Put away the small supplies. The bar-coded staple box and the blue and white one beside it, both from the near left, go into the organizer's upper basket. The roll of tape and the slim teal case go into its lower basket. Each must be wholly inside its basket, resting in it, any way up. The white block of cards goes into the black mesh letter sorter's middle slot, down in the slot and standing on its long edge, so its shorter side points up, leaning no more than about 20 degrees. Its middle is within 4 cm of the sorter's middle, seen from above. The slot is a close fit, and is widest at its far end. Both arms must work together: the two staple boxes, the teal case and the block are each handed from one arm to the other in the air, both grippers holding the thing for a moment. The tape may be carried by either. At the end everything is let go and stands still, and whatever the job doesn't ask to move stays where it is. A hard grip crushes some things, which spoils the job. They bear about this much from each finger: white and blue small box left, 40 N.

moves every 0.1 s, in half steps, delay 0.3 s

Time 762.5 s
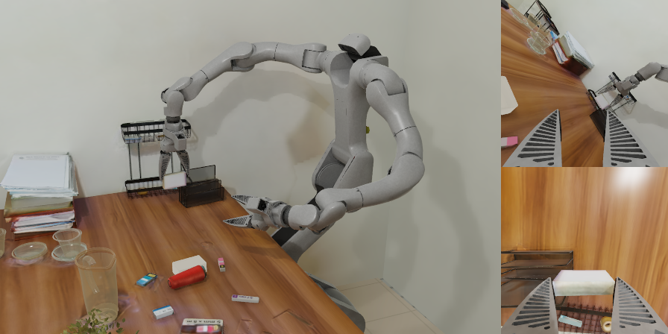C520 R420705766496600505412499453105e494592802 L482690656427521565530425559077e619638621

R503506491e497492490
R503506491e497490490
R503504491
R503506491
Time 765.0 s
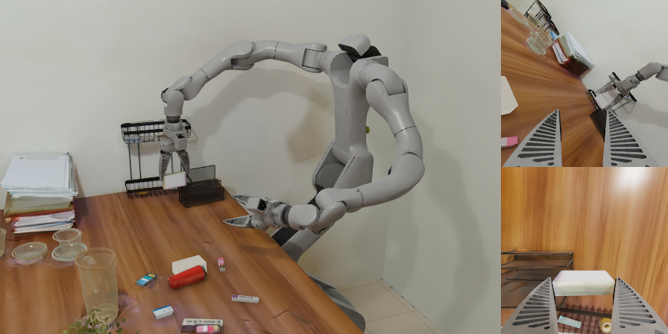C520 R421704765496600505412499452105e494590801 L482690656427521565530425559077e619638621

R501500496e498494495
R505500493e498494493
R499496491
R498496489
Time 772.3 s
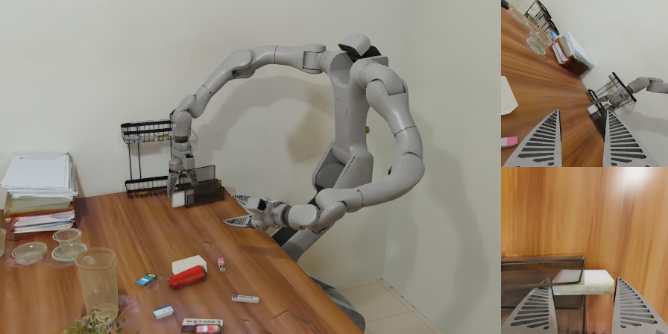C520 R428727769497600504412499453109e495597802 L482690656427521565530425559077e619638621

R522498510
R528498516
R530498517
R531496515
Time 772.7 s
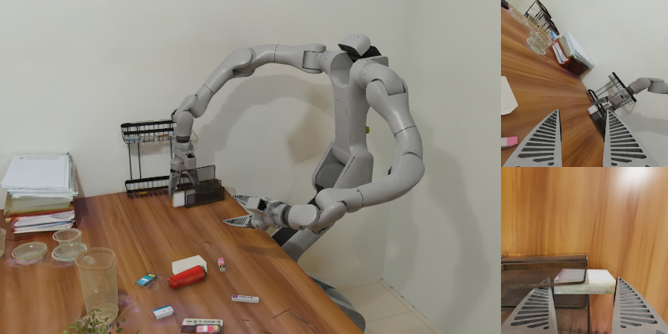C520 R430726771497600505412499453109e496595804 L482690656427521565530425559077e619638621

R531498515
R529498515
R523498513
R516498508
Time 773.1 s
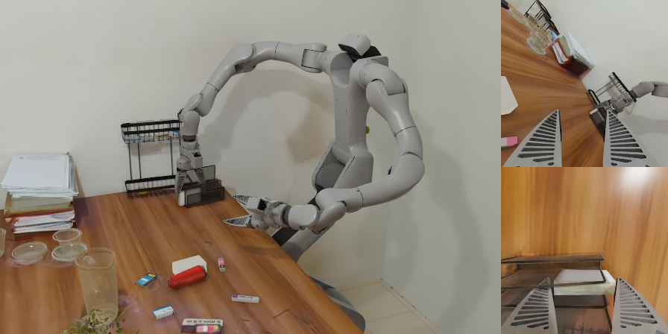C520 R437726774497600505412499453109e497591810 L482690656427521565530425559077e619638621

R509498503e506504513
R506498502e505508508
R506502502
R506504502
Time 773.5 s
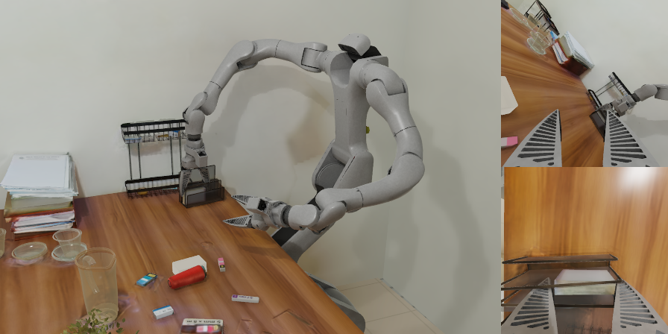C520 R440726776496600505412499453109e499590813 L482690656427521565530425559077e619638621

R504502499
R504502499
hold
R503498499
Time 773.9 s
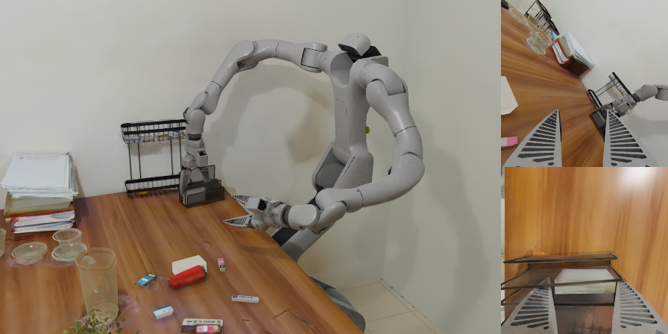C520 R440726777496600505412499453109e499590814 L482690656427521565530425559077e619638621

R501496498
R499486497
R497478497
R495460496
R496448499
R497426490
R501410485
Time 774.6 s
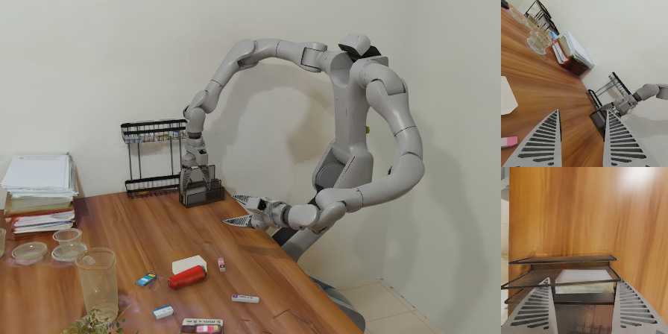C520 R441722776497600505412500453109e500587815 L482690656427521565530425559077e619638621

R504408478
R505416474e512468515
R506440479e507484511
R502462488
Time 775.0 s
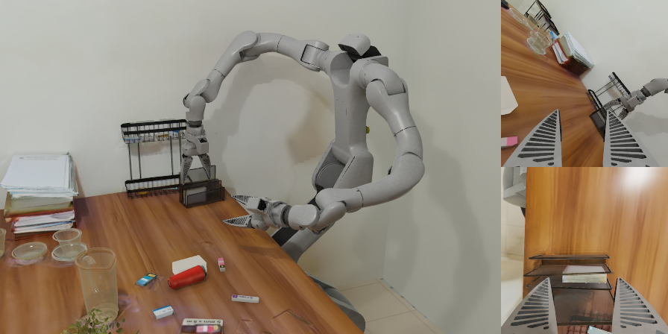C520 R442707774497600505412500453109e501581818 L482690656427521565530425559077e619638621

R501482496
R497490497
R498496499
R498498499
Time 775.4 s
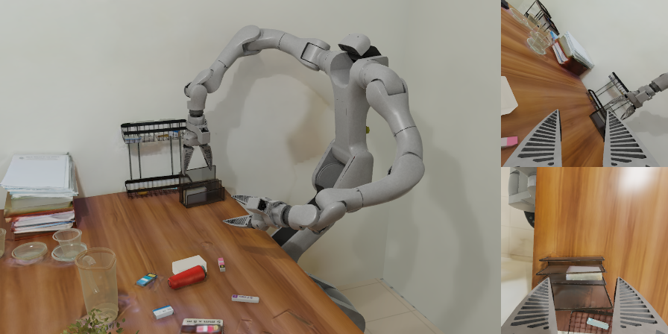C520 R444699771497600505412499453109e502577819 L482690656427521565530425559077e619638621

hold
hold
hold
hold
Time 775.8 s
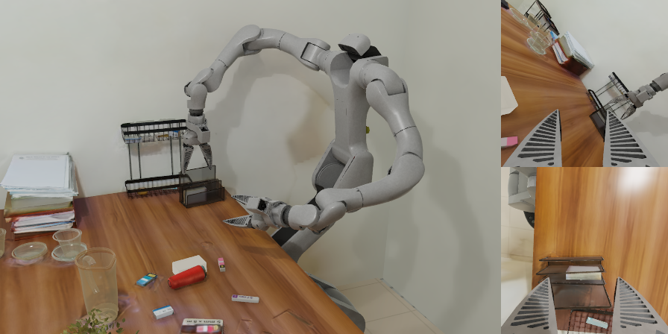C520 R443699771497600505412499453109e502577820 L482690656427521565530425559077e619638621

hold
hold
hold
hold
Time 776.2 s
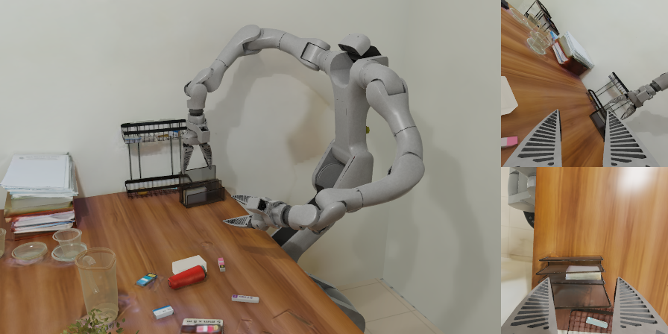C520 R443699771497600505412499453109e502577820 L482690656427521565530425559077e619638621

hold
hold
hold
hold
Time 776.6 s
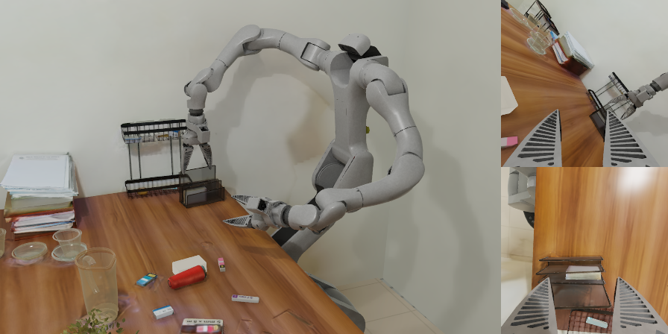C520 R443699771497600505412499453109e502577820 L482690656427521565530425559077e619638621

done
